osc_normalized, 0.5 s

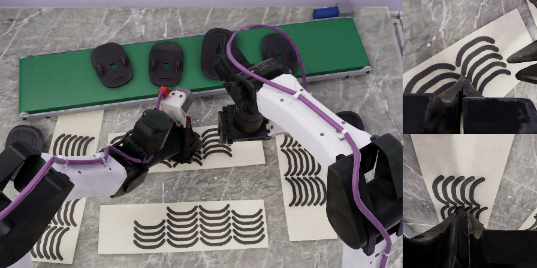R 340 -66 62, 4 1 -100, -99 -13 -4, 17. L 343 -7 20, 59 -61 -53, -43 -80 43, 0. Camera 2 -5 863, 39 -1 -92, 3 -100 2

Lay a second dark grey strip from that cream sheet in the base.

[-0.002, 0.005, -0.086, 0.002, -0.002, 0.007, 0.62, 0.000, 0.000, 0.000, 0.000, 0.000, 0.000, 1.00]
